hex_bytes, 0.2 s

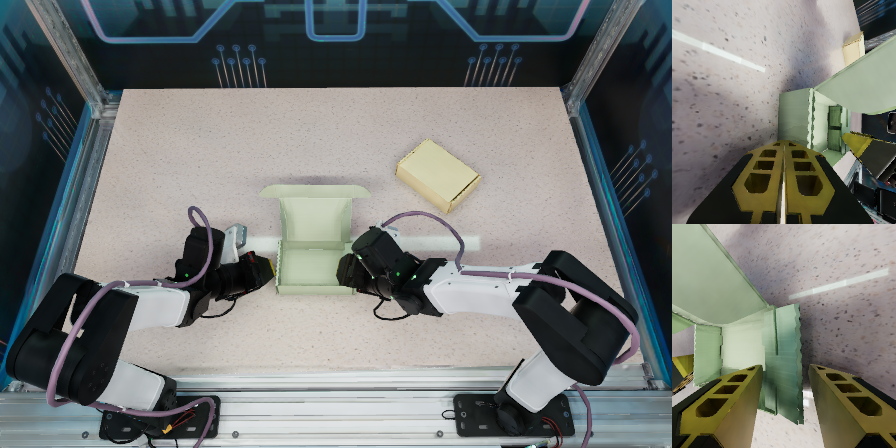R 44 915 426, -37 78 49, 90 44 -2, 44. L -128 923 432, 62 63 47, 71 -71 2, 0. Camera 951, 0 86 50, 100 0 0

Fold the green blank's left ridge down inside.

7F47CB82080080080086C7FD8047FD800800800FFF
